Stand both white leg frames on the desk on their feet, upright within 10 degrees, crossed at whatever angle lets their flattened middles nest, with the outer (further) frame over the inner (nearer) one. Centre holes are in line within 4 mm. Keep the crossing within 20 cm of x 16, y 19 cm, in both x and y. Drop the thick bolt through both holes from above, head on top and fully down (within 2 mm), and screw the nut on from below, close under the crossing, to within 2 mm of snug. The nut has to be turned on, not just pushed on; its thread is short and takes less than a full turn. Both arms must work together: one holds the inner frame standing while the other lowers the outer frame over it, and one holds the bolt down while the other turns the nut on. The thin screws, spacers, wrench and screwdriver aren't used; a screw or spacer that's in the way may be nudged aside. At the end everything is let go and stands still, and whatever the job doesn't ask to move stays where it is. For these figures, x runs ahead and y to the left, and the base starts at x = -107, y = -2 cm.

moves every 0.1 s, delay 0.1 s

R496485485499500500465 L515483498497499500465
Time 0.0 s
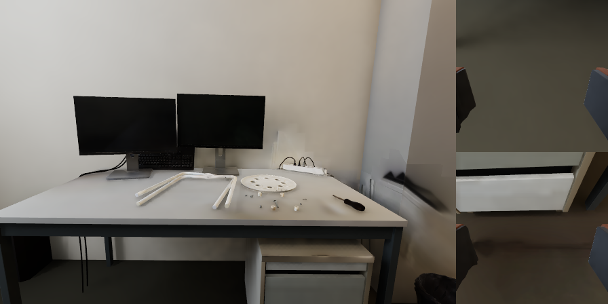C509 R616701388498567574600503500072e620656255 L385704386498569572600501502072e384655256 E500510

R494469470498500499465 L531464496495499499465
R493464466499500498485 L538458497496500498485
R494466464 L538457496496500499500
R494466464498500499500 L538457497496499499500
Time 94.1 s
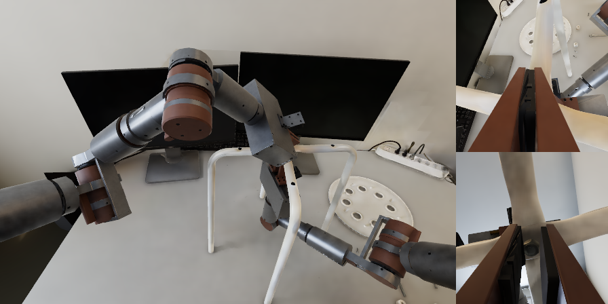C542 R534585341500400501473501596010e591632296 L537577342567567532515531406000e432580327 E500542

R499500501501464500500
R499499501501464500500
R499497501500465500500
R499497500500465500500
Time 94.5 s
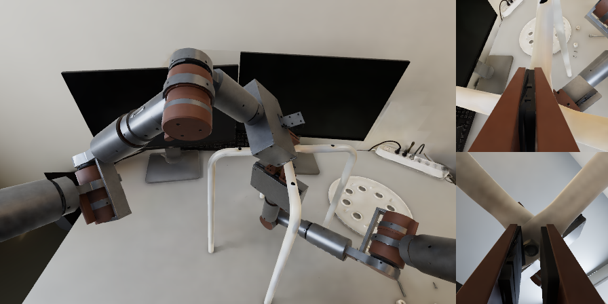C542 R534585342500400501426500567010e592630299 L537576341567567532515530406000e432580327 E500542

R498498500500473500500
R497499500500481500500
R498500500500489500500
R499500500500481500500
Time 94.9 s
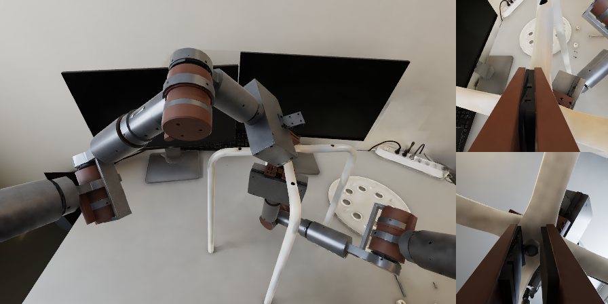C542 R534585342500400501406501535010e592628301 L537576341567567532515531406000e432580326 E500542

R500500500500468500500
R500500500501481500500
R500500500501496500500
hold
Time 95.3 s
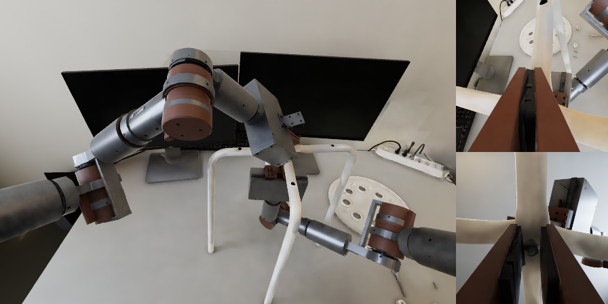C542 R533585342500400500400500507010e592627302 L537576341567567532515531406000e432580326 E500542

hold
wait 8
R500501500
R500502500
R500503500
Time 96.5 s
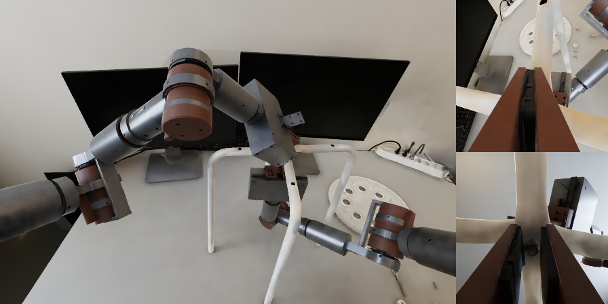C542 R533585342500400500400500506010e592627302 L537576341567567532515531406000e432580326 E500542

R500503500
hold
hold
hold
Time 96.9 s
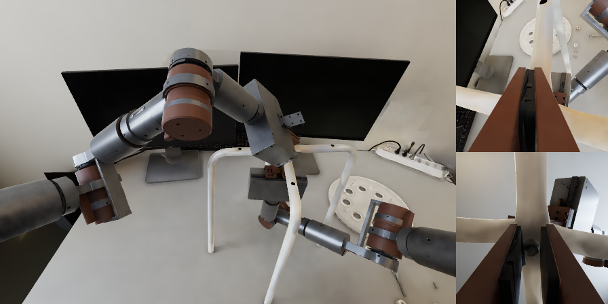C542 R533585342501400500400499506010e591627302 L537576342567567532515531406000e432580326 E500542

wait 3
R500500500500500500514
R500500500500500500514
hold
hold
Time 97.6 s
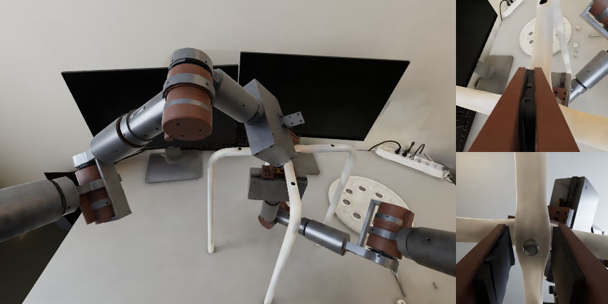C542 R533585342500400500400500506024e591627302 L537576342567567532515531406000e432580326 E500542

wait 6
R500505500e497500499
R501515500e490500497
R500517499e489500496
R499508500e494500498
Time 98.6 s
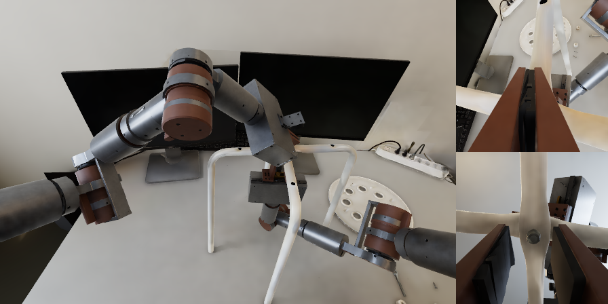C542 R534589342500400500400500506024e589627302 L537576342567567532515531406000e432580326 E500542

hold
hold
hold
hold
L499488500
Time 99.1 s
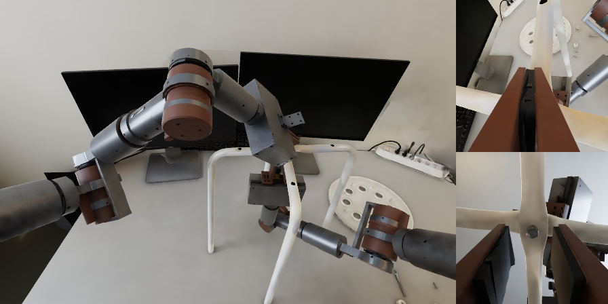C542 R534591342500400500400500506024e587627301 L537576342567567532515531406000e432580327 E500542

L499476501
L501459501503501492540
L502449500506501485540
L500471500504500491523
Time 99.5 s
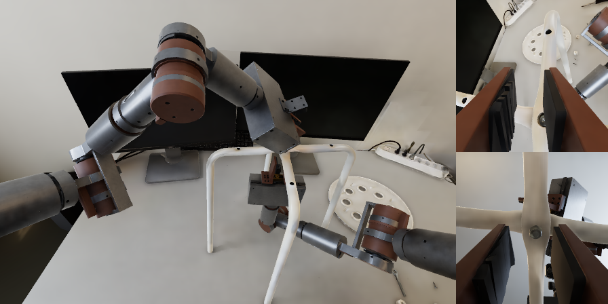C542 R534591342500400500400500506024e587627301 L537565342572561533516532407028e432576327 E500542

L499494501
hold
hold
R502501498e504502499
R508504491e512506496
